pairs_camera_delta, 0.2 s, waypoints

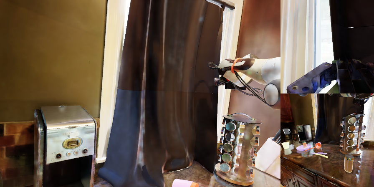R 541 -58 1201, -19 37 91, -98 -7 -18, 6. Camera 517, 9 -99 -10

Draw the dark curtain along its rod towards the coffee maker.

position x=-10 y=+0 z=-6 rotation rx=+0.4 ry=-0.6 rz=-0.3 grip=-6
